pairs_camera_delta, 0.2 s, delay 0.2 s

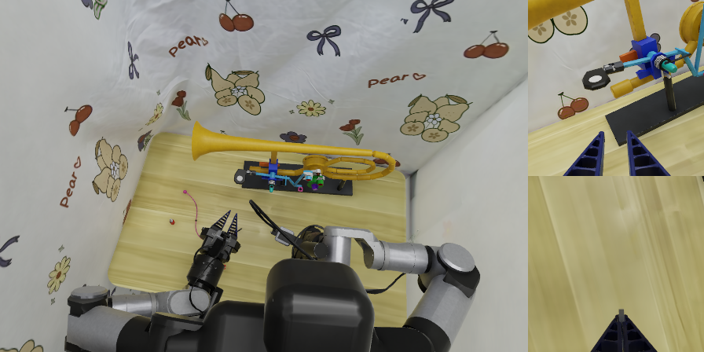R 99 213 1141, -31 11 94, 41 -88 24, 4. L -97 118 1149, 36 -81 47, 89 45 9, 20. Camera 1292, 1 -41 -91

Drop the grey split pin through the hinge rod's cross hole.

R: position x=-16 y=-49 z=-20 rotation rx=+7.8 ry=-8.0 rz=+13.1 grip=-4 | L: position x=+0 y=+0 z=+0 rotation rx=+0.0 ry=+0.0 rz=-0.1 grip=-1
